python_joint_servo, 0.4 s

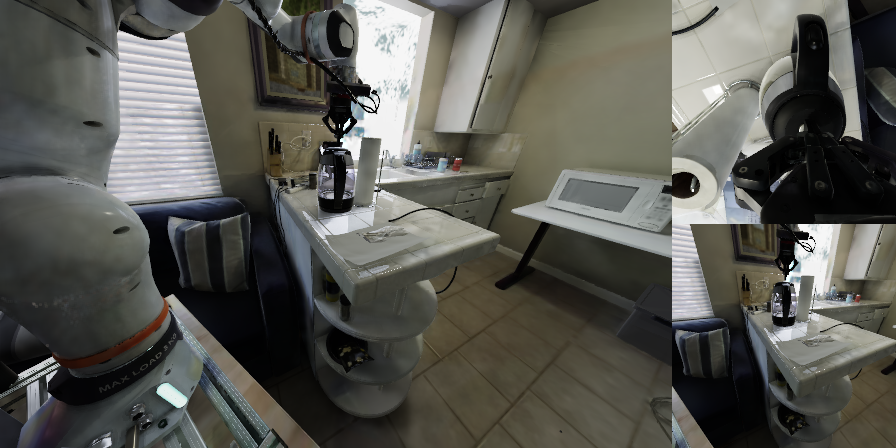R joints 7 17 -4 -77 5 97 -39, 661 62 264, 5 7 -100, -67 74 2, 0. Camera 26 -373 288, 75 51 -42, 57 -82 3
arm.servo_j([0.123, 0.292, -0.068, -1.336, 0.085, 1.694, -0.687])
arm.gripper.move(0.000)

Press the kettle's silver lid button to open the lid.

arm.servo_j([0.129, 0.254, -0.068, -1.439, 0.080, 1.780, -0.682])
